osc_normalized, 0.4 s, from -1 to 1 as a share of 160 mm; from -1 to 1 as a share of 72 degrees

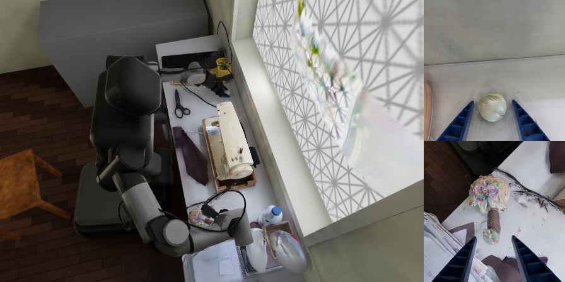R 299 -342 137, -33 23 -92, 58 82 0, 48. L 436 461 19, 66 7 -74, 10 -99 0, 50. Camera 274 -573 1381, 3 46 -89, 100 -7 0

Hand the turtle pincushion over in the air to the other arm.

[-0.105, 0.084, -0.352, 0.000, 0.000, 0.000, 0.08, -0.051, -0.008, 0.098, 0.000, 0.000, 0.000, -0.02]
